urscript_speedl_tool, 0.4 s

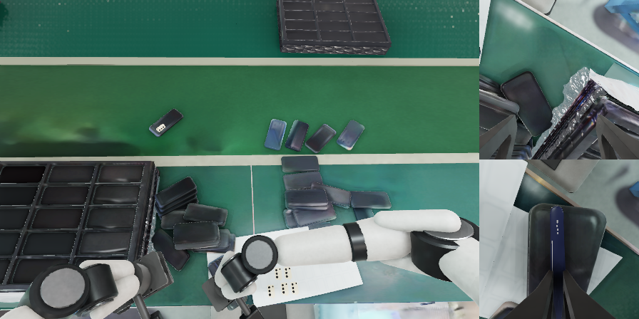R -13 717 11, 0 100 0, -80 0 -60, 8. L -181 615 14, 0 100 -1, -87 0 -50, 64. Camera 754, 2 89 45, 100 -2 0

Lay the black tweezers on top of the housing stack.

speedl(in_tool([0.000, 0.000, 0.000, 0.00, 0.00, 0.00]), a=5) # right
rq_move(255) # right
speedl(in_tool([0.002, -0.002, 0.000, -0.01, 0.01, -0.01]), a=5) # left
rq_move(73) # left
